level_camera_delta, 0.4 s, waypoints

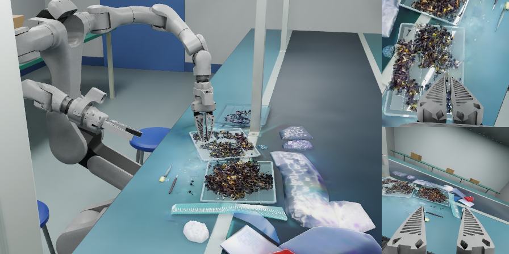R -191 617 1513, 91 34 -22, -11 -31 -94, 119. L 61 782 1885, 5 97 -24, -98 -1 -22, 14. Camera 805, 0 36 93, 100 0 0

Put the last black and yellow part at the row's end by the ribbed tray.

L501503502501500500502
